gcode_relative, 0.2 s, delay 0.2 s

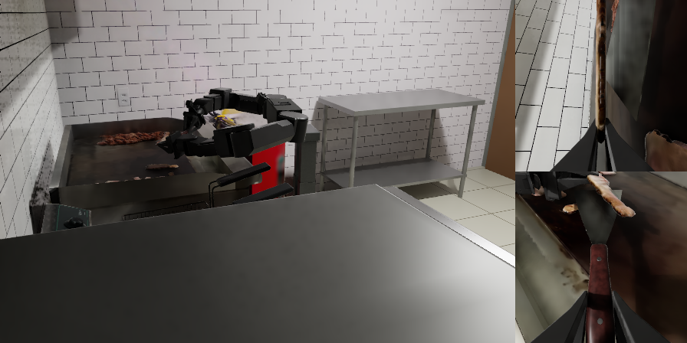R 544 -75 452, 44 70 -56, 86 -51 4, 24. L 652 138 456, 82 -57 -11, -17 -6 -98, 7. Base. Camera 513 1984 995, -13 -93 -34, -99 14 0

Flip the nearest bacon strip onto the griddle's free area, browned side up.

T1 G91 G1 X-4.0 Y-13.5 Z0.8 A0.1 B-0.5 C0.9 S0.0
T2 G91 G1 X0.6 Y-0.4 Z0.1 A-0.2 B0.2 C-0.2 S0.5
M100 (base) 0.0 0.0 0.1
